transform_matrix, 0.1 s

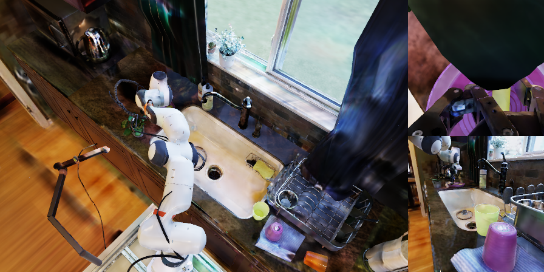R 472 670 22, -13 20 -97, 41 90 13, 42. Camera -128 -277 1429, 40 36 -84, 67 -74 0
matrix: -0.901 0.415 -0.125 0.472 0.387 0.900 0.200 0.670 0.196 0.132 -0.972 0.022; gripper: 0.042

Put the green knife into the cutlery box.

matrix: -0.901 0.413 -0.134 0.472 0.379 0.899 0.217 0.672 0.210 0.145 -0.967 0.023
